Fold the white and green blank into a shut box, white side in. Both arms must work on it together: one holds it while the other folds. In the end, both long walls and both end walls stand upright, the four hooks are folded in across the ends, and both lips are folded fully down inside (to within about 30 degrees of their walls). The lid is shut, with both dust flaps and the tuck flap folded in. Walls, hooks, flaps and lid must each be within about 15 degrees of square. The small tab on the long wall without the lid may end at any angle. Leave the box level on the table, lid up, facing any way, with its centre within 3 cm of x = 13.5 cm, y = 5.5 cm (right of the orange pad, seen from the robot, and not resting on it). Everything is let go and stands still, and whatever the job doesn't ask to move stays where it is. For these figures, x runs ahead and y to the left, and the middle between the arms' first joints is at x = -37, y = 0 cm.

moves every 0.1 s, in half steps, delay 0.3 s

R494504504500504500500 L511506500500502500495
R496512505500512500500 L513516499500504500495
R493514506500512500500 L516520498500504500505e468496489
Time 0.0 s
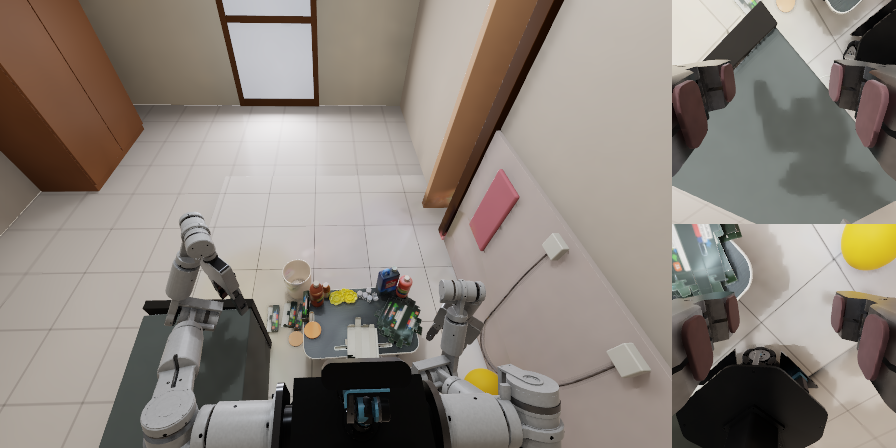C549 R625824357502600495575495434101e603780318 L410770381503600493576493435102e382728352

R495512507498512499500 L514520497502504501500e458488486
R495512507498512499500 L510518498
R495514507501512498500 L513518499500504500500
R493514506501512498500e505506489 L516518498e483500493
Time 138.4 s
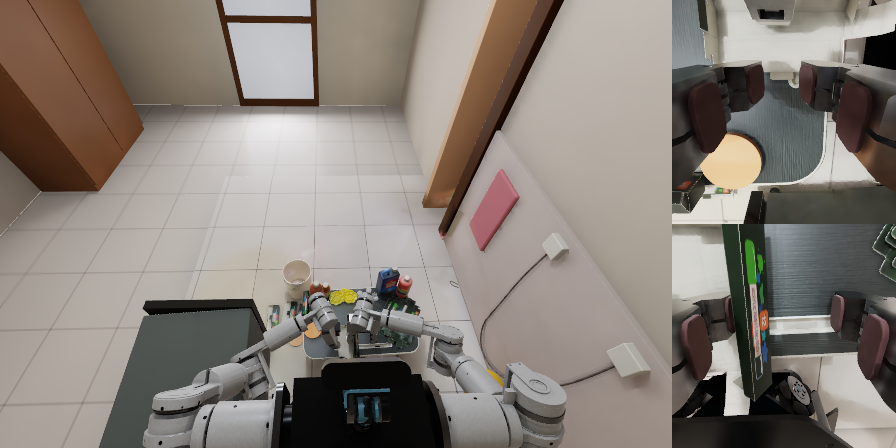C549 R544881383504600500600496499101e609760341 L513872379519598500501500400046e430775327

R499498508 L512506492
R502498512 L512506492
R501500509 L509506493
R499500506 L509506495
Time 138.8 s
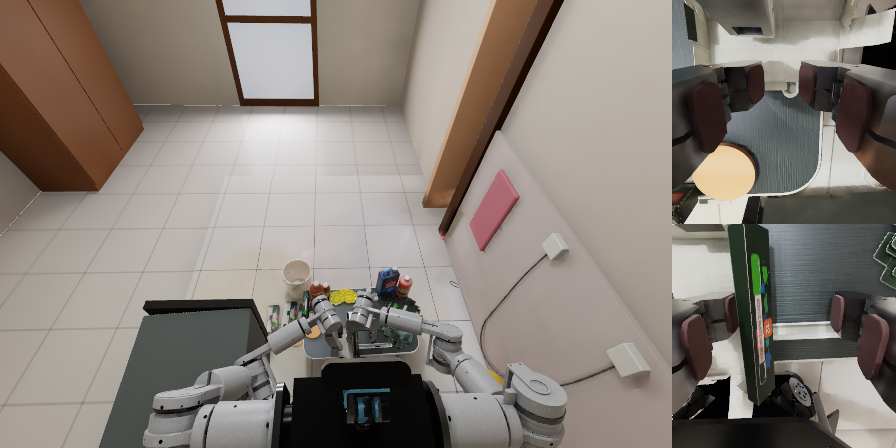C549 R543880385504600499600496499101e608759342 L516874377520598500501500400046e433776324

R501500507500498500500 L503504497
R501498509
R501498509
R499500508 Le508504492
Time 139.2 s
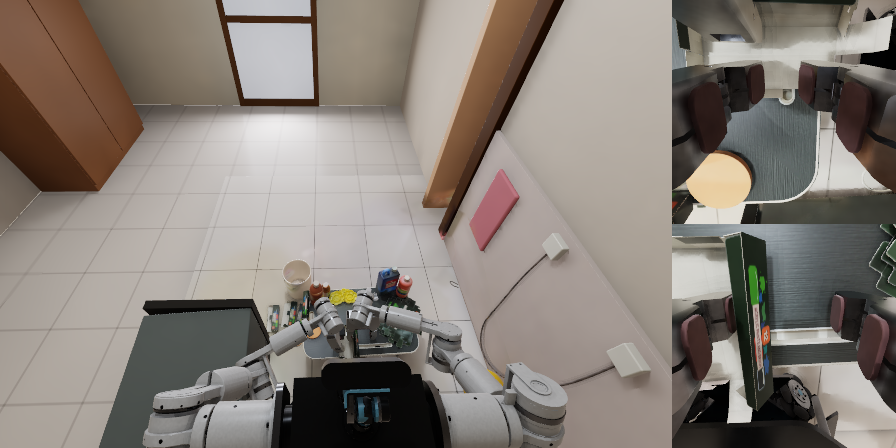C549 R544881387504600499600496499101e607758342 L518875376520598500501500400046e434776324

R499500508 Le508504492
R499498506
R499498506
R499500506
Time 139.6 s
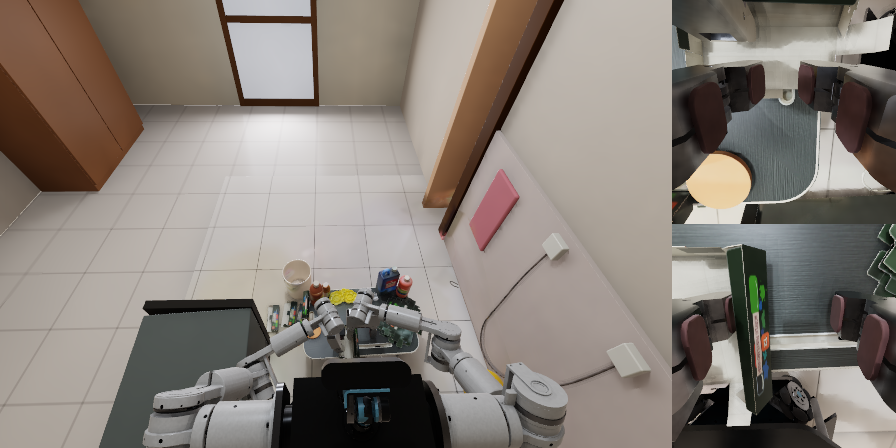C549 R544880388504600499600496499101e607757343 L518876376519598500501500400045e435776323

R500500504
R500500504
R499500506
R500498504
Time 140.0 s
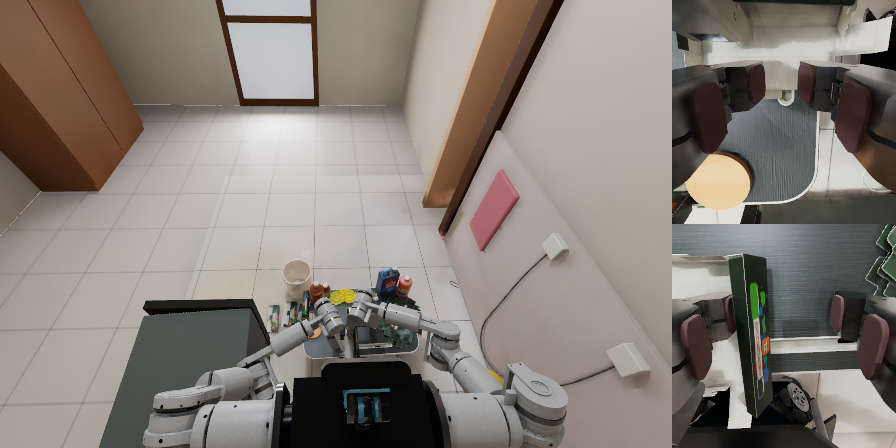C549 R544880389504600499600496499101e606756343 L518876376520598500501500400045e435776323

R498498504
R500500504
R499500506
R500500504
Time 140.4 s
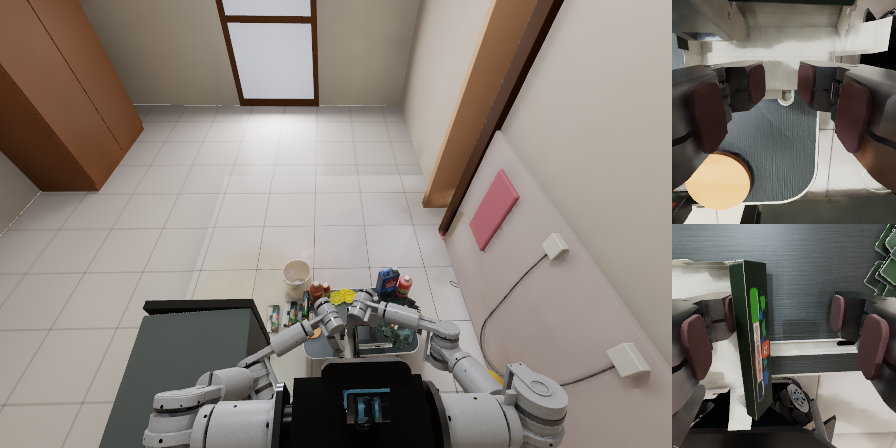C549 R544880390504600499600496499101e605756343 L518876376520598500501500400044e435776323

R500498504
hold
hold
hold
